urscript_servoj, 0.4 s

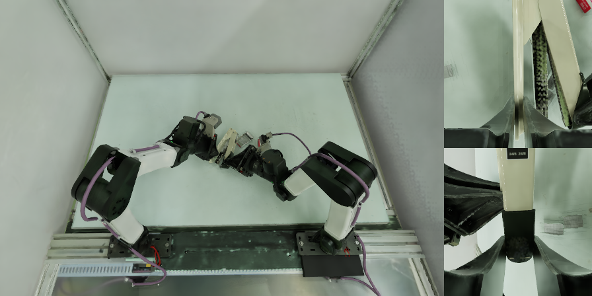R joints 40 109 26 64 -9 69, 281 8 56, 61 72 -32, 5 -44 -90, 27. L joints -29 99 48 7 20 -2, 327 61 53, 44 -62 -65, -64 -72 26, 8. Camera -104 35 867, 48 0 -88, -1 -100 -1
servoj([0.6958, 1.8989, 0.4620, 1.1124, -0.1523, 1.1988]) # right
rq_move(173) # right
servoj([-0.5065, 1.7279, 0.8332, 0.1249, 0.3427, -0.0417]) # left
rq_move(232) # left

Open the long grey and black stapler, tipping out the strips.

servoj([0.7586, 1.9260, 0.5033, 1.1408, 0.0197, 1.2381]) # right
rq_move(255) # right
servoj([-0.5046, 1.7116, 0.8638, 0.0697, 0.3281, -0.1965]) # left
rq_move(255) # left
